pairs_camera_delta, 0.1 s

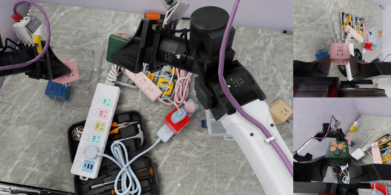R -48 -96 494, -86 -35 37, 47 -28 84, 58. L -255 -87 672, 58 -27 77, 81 17 -56, 60. Camera 787, 0 -30 -95

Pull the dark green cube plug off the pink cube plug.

R: position x=+7 y=-5 z=+34 rotation rx=-9.4 ry=+1.6 rz=+6.4 grip=-14 | L: position x=-36 y=+0 z=+7 rotation rx=-5.0 ry=-7.6 rz=-0.9 grip=-16
